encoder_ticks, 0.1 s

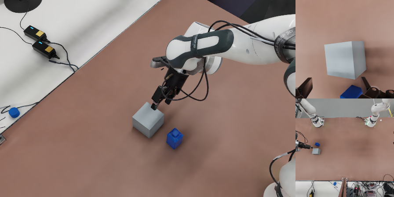R joints -31 16 23 -126 39 132 -32, 543 25 135, 5 54 -84, -8 -84 -54, 86. Camera 175 534 1227, 33 -39 -86, -76 -64 0
1690,2230,2306,613,2492,3551,1679,86

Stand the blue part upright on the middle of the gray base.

1764,2087,2305,470,2361,3642,1859,87
